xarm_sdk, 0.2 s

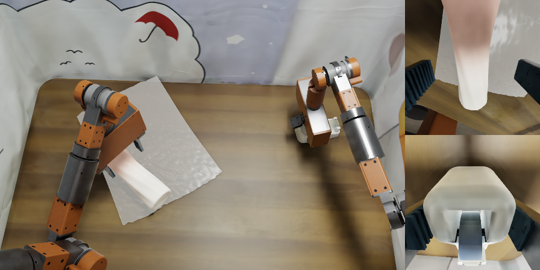R 548 -302 28, 4 -17 -99, 98 19 1, 55. L 410 191 110, -9 -9 -99, 75 -67 0, 87. Camera 59 -18 1055, 41 1 -91, 4 -100 0
right.set_servo_cartesian([548.0, -302.4, 28.3, 179.6, 9.9, 101.1])
right.set_gripper_position(528)
left.set_servo_cartesian([410.0, 191.0, 110.1, -179.8, 7.3, 48.3])
left.set_gripper_position(845)

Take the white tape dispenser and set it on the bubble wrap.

right.set_servo_cartesian([546.9, -300.2, 50.2, 179.7, 9.7, 101.1])
right.set_gripper_position(139)
left.set_servo_cartesian([411.0, 177.8, 117.4, -180.2, 5.6, 44.0])
left.set_gripper_position(849)
